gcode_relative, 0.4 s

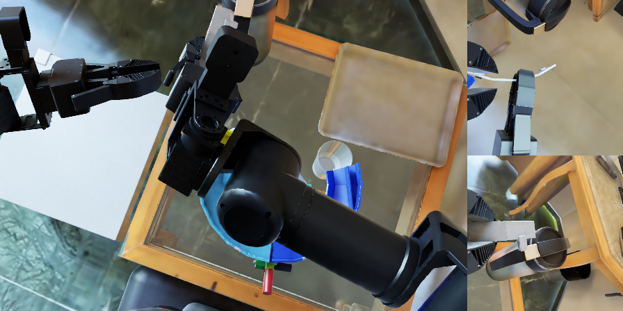R 441 143 371, 76 22 -62, 1 -95 -32, 23. L 381 213 361, 47 -88 -5, -65 -38 65, 18. Camera 172 16 1086, 18 6 -98, 31 -95 0

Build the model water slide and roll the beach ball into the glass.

T1 G91 G1 X-4.4 Y7.5 Z0.4 A-0.8 B-0.4 C1.3 S0.0
T2 G91 G1 X0.0 Y0.0 Z0.0 A0.0 B0.0 C0.0 S19.2
